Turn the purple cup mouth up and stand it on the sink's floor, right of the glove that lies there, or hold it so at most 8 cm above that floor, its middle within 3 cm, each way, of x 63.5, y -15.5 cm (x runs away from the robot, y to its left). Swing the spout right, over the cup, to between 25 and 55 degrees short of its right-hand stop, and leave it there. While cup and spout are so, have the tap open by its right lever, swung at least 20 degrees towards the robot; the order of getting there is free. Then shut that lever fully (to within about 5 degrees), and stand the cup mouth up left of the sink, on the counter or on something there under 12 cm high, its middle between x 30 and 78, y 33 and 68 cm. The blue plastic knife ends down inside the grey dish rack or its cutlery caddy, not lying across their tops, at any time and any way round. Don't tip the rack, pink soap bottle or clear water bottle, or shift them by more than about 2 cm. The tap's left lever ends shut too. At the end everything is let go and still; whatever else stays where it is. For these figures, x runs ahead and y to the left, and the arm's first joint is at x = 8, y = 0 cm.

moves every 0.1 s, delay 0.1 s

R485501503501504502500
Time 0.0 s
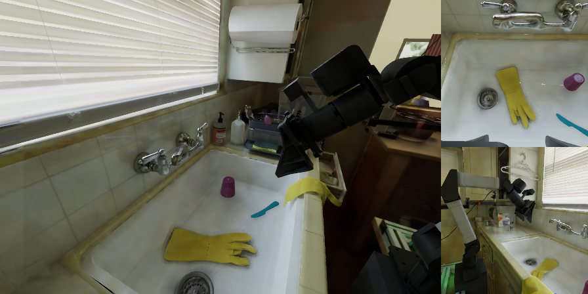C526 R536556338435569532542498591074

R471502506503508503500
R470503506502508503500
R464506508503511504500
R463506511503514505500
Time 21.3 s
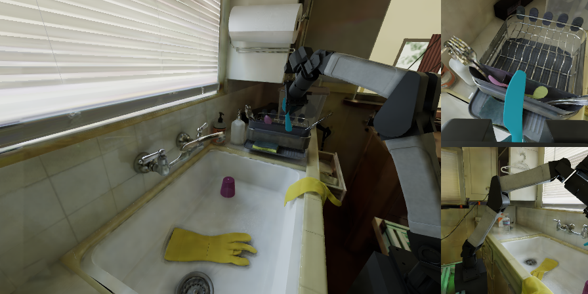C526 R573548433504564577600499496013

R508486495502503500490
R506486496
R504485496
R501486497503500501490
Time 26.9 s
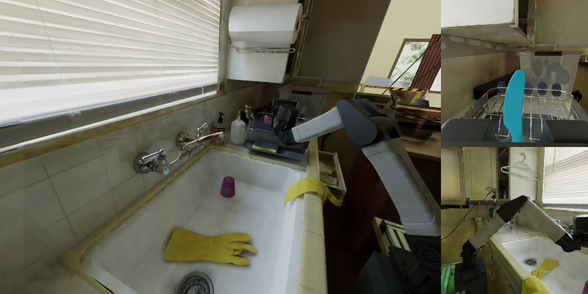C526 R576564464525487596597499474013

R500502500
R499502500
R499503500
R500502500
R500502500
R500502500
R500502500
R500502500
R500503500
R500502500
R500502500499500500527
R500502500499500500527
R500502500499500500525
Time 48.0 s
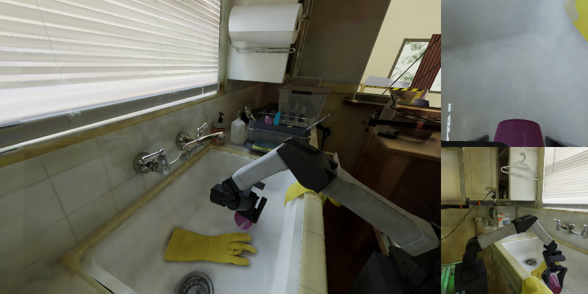C526 R539646389555559559574498433074

R498497501
R498497500
R498497500
R498497500
R498497500500500501460
R498497500500500501460
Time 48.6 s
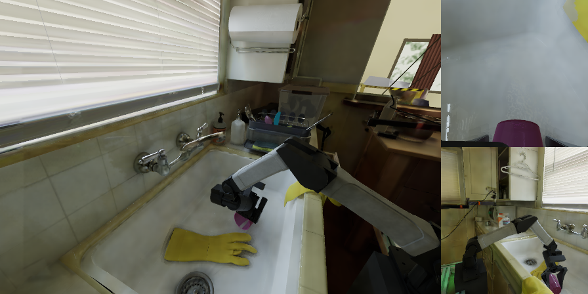C526 R539646389555559559574498433063

R498497500500500501460
R498498500500500500460
R499499500500500500460
hold
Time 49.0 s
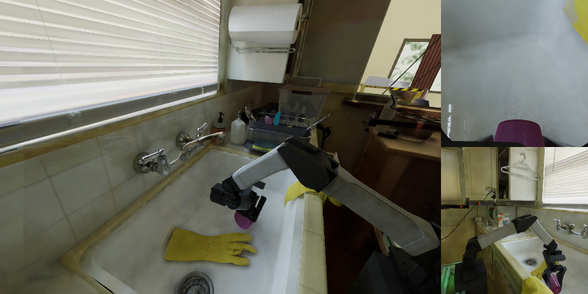C526 R539645389555559559574498433062

R494492501497501506490
R490483502493503512490
R486477503489505518490
R483475505487507521490
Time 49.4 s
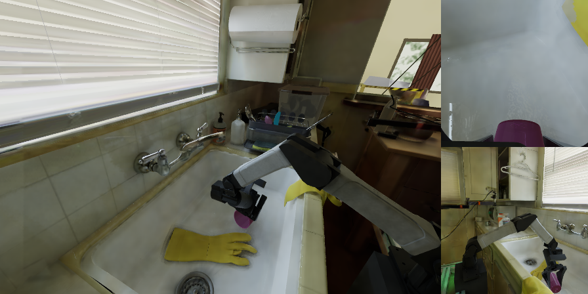C526 R537641389551566555573501431062

R481486503485507522490
R479499499483506522490
R476508497482505522490
R475509496482505523490
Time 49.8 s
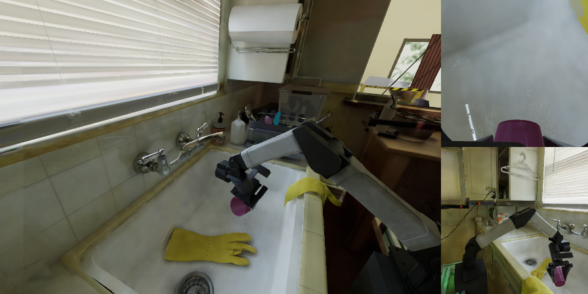C526 R533636391540582541565506425062

R473508498483505524490
R472510499483505524490
R471511500483505524490
R470512501484505524490
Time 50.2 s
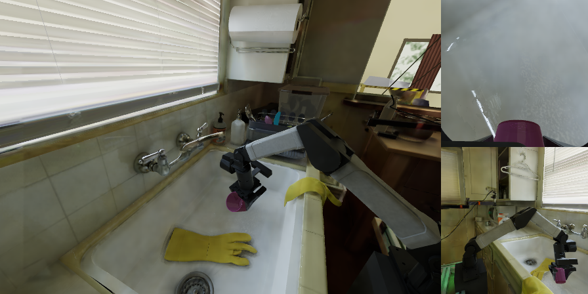C526 R526635393521594526558509419062

R472518498483505523490
R476526494481505522490
R477530493480505521490
R477528494480506522490
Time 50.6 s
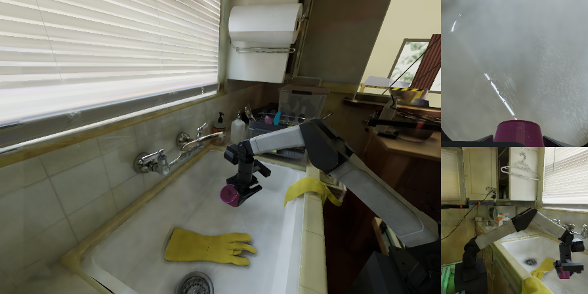C526 R519635394500599511551510415062

R475524496481507523490
R474520497482507523490
R473519498483507523490
R473519498483507523490
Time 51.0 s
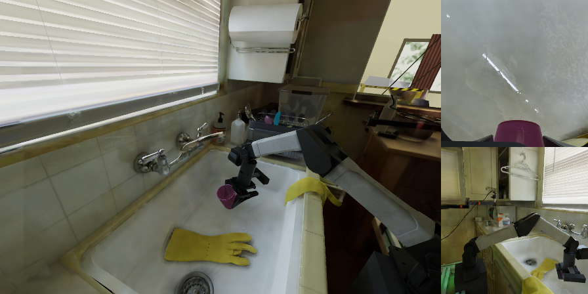C526 R513637395479598497543506410062

R478524497484505520490
R483528497487504516490
R487530497489503512490
R492526495492503508490
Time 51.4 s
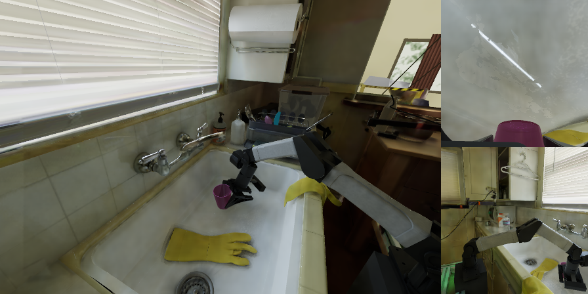C526 R507640395462592487538502407062

R494524496494502506490
R496524497495502504490
R498528497496501503490
R500531497495501502490
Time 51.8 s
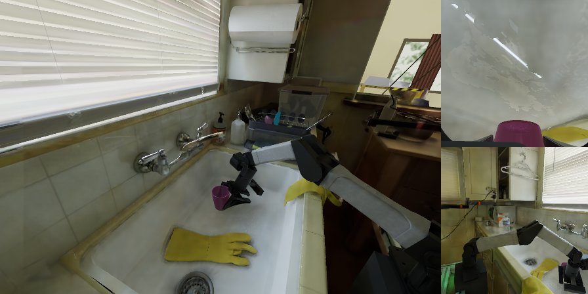C526 R505641395457589485537502407062

R501532496495501502490
R501529497496501502490
R502525497496501501490
R501522497497501501490
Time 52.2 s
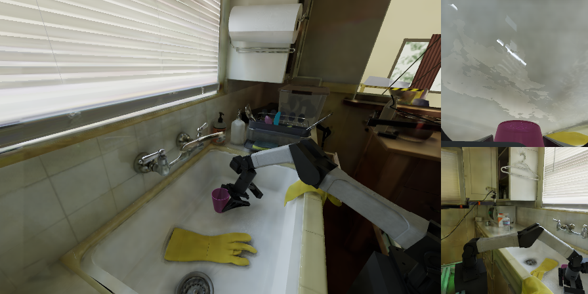C526 R505644395456588483536501407062

R501520497497501501490
R502520496497501500490
R502521496497501500490
R502521496
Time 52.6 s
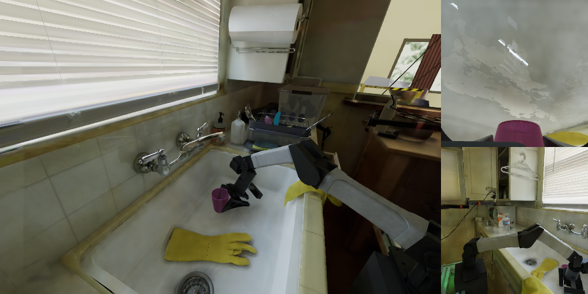C526 R505644396456588484536501407062

R502519496
R502514497
R501505500
R500502501
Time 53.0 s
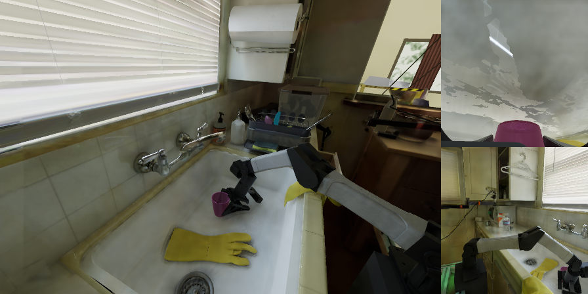C526 R505648394455587481536498407062

R501502500
R501502500
R501502500
R501502500
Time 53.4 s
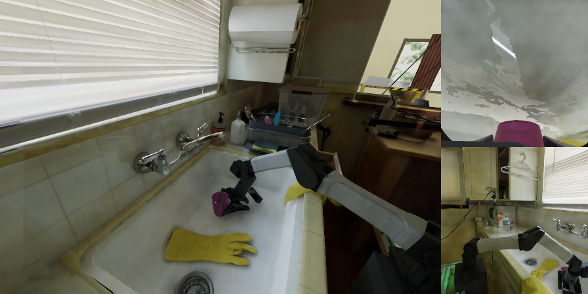C526 R505648395455587482535499406062

R501502500
R501502500
R501502499
R501502499
R501502499
R501502499500500499514
R501502499500500499513
R501502499500500499513
hold
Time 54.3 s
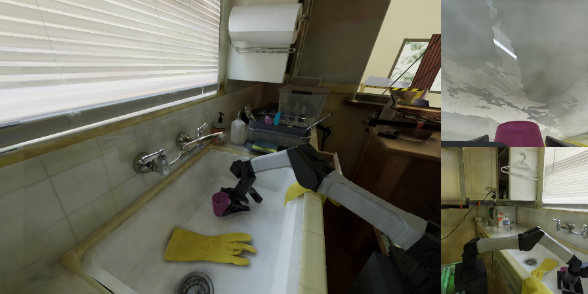C526 R505649395456588482535499406075

hold
R499497499
R499497499
R499497499
R500497499
R510491503
R521484507
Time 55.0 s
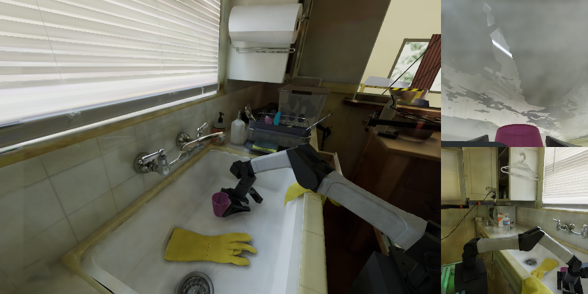C526 R506650394456588482535498406075

R530475512
R535464519
R532457521506499503500
R525450520511497505500
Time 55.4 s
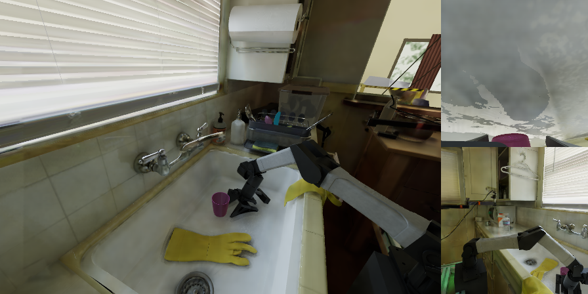C526 R518649396458588479533493406075

R511445517517495509500
R499442517524494512500
R492440517529493515500
R491439520532493517500
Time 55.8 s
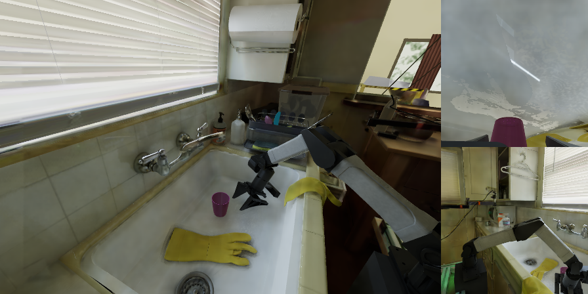C526 R524638396453587486535504406075

R491437523534493518500
R490436524535494519500
R491434523535494519500
R493433523535494519500
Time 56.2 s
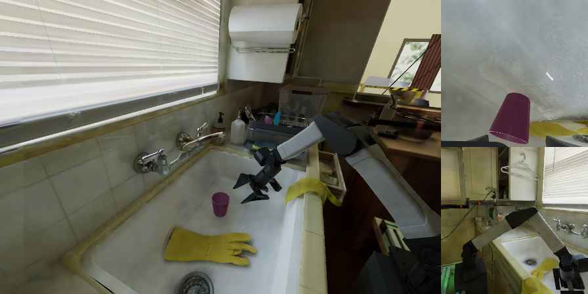C526 R523625398441580507538535414075

R494432523535494519500
R493430521535494518500
R491429520535494518500
R489427519535493518500
